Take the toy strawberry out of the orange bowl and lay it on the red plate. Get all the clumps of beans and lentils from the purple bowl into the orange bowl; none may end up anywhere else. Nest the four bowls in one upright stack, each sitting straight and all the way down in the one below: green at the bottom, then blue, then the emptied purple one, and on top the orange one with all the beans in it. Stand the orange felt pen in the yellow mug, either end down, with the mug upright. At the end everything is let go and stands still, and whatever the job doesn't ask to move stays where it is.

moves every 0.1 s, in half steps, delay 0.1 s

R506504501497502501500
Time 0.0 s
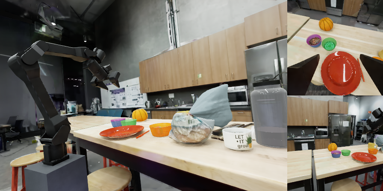C498 R458476457538563568588500452087

R523512502493504501500
R547526503483506503500
R572540499475512506500
R591552495467514509500
R606566486464516511500
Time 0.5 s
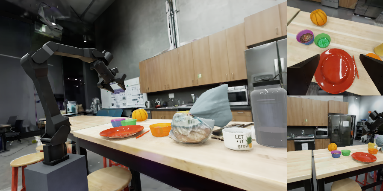C498 R468483457539573557585496447086

R617580473461516517500
R619590459461514521500
R619596446464514525500
R611602433465514528500
R600602425468514529500
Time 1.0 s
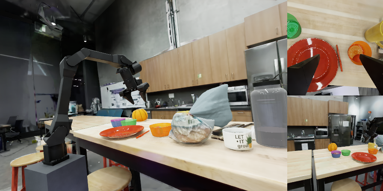C498 R497504447529592525578492438086

R584598420473512529500
R567588423479510525500
R550576433484508524500
R534558447490506517500
R517532468495504511500
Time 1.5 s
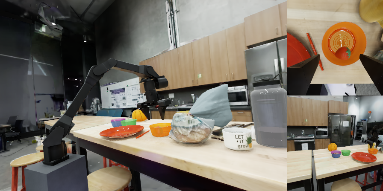C498 R514526429507600504573498432086

R506512487
hold
hold
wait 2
R500508500500500500467
R498516495500500500467
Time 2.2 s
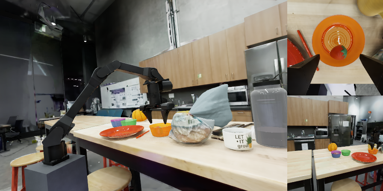C498 R515529426504600503572499431079

R495520496500500500481
R496516498
R500514500
R500514500
R500514500
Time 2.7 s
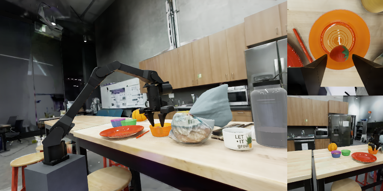C498 R514533425504600503573499431054

R500514500
R500512500
R501512498
R500512500
R500510500
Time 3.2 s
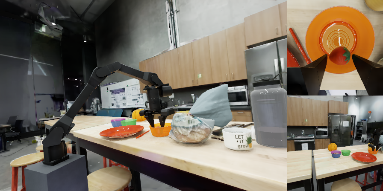C498 R514536425504600503573499431054

R500510500
R500510500
R500510500
R500510500
R500510500
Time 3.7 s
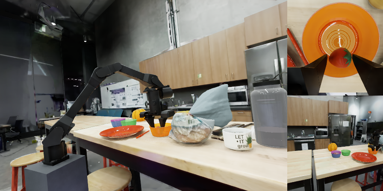C498 R514538425504600503573499431054

R500512500
R500508500
R500504500
hold
hold
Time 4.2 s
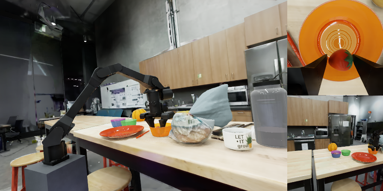C498 R514540425504600503573499431054

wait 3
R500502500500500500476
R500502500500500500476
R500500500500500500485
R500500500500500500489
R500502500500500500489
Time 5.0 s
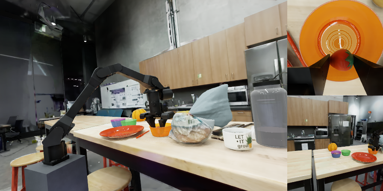C498 R514540425504600503573499431042

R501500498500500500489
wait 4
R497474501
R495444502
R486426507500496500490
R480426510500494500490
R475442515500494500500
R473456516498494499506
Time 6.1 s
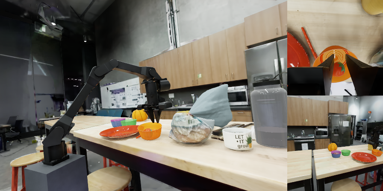C498 R512526427503600503574499433028

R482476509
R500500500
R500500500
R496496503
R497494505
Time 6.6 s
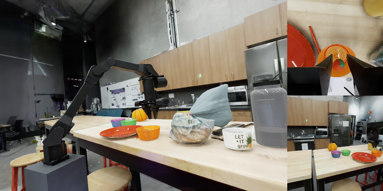C498 R509523428503600502576499435030

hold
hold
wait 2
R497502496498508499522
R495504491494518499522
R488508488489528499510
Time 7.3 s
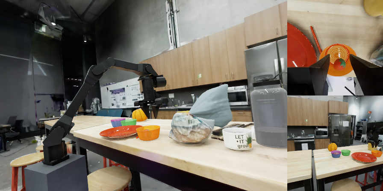C498 R509523428504600501573498432048

R486512487486534498500
R485512484486536498500
R487510485488534497500
R490508489492524498500
R492506489492522498500
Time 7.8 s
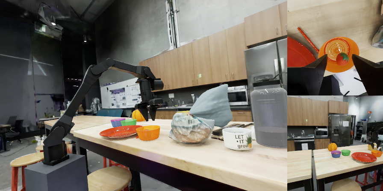C498 R505525425505599488552487415053

R492508489492522498500
R490508489492524498500
R493506492494516499500
R494504495494514499500
R493506492494514499500
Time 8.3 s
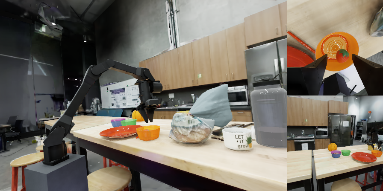C498 R503526423505598481537481409053

R492508494494516499500
R494506493494516499500
R494504493496514500500
R494504495496512500500
R494504495494514499500
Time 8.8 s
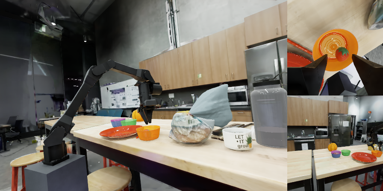C498 R502527422503597476525476406053

R492506494494514499500
R494506495494514499500
R492506494496514500500
R495502496496510500500
R497502496496510500500
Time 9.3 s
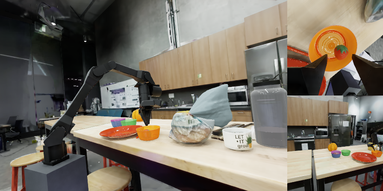C498 R501528420501596471513471405053

R496504494496512500500
R495504496496512498500
R496502498498506499500
hold
hold
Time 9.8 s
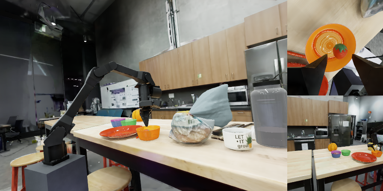C498 R500528419500595468505468405053

hold
hold
R499504497
R498508495499502502500
R499510497
R499508497
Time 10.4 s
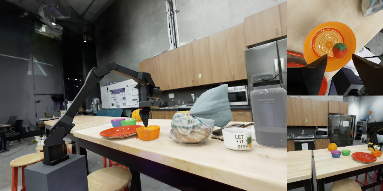C498 R499529419498594467506467406053

R499508497500504500500
R499508497
R500508496
R499510497500502500500
R499508497
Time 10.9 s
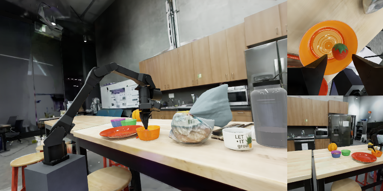C498 R499531418498594467504467406053

R499508497500504500500
R499508497
R500508496
R499506497502502501500
R499508497
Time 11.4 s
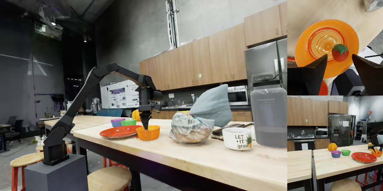C498 R499533417497594467502467406053

R499508497
R499508497
R499508497
R499508497
R502508496
